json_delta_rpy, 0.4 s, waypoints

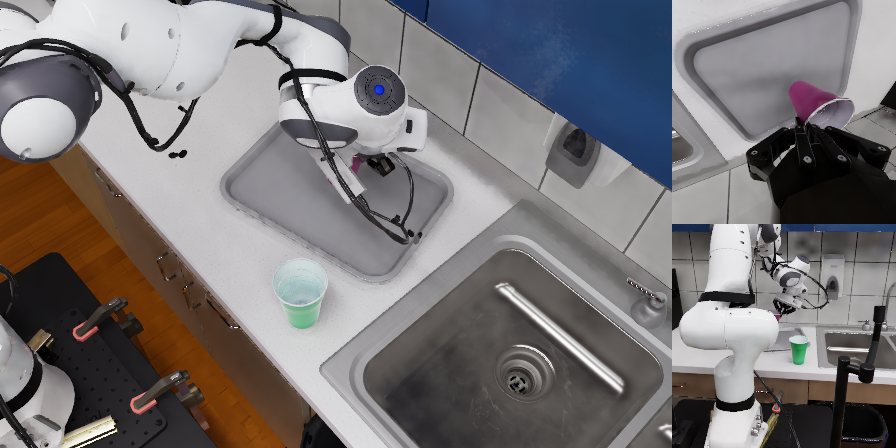R 688 -66 148, 29 34 -89, 2 93 37, 7. Camera 104 -623 1063, 39 43 -81, 74 -68 0

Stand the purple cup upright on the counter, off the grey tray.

{"arm": {"position": {"x": -22.8, "y": 149.9, "z": 2.4}, "rotation": {"roll": -2.4, "pitch": -1.0, "yaw": -0.1}, "grip": 0.09}}
